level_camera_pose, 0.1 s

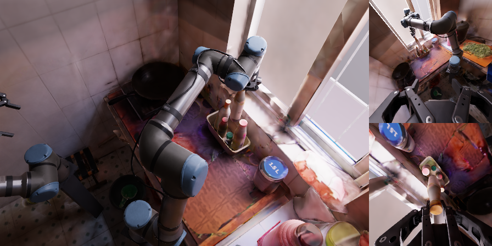R 263 872 794, 4 97 23, -99 1 16, 32. L -528 657 458, 71 68 17, -1 25 -97, 88. Camera 1291, 0 82 57, 100 0 0
R566718448504597523401501516032 L368664365571568517499525403088

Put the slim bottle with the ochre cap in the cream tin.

R566718448504597523401501516000
